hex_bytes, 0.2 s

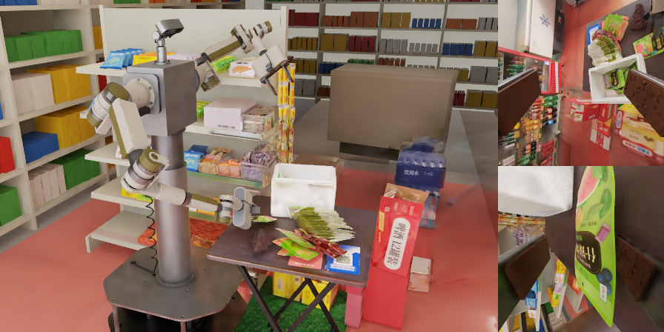R 17 848 1731, 33 58 74, -3 79 -61, 62. L 144 353 1973, 43 68 -59, -74 64 20, 83. Camera 909, 0 34 94, 100 0 0

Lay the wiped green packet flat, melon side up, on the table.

7F983D7A98047FA811053800800800800800800000
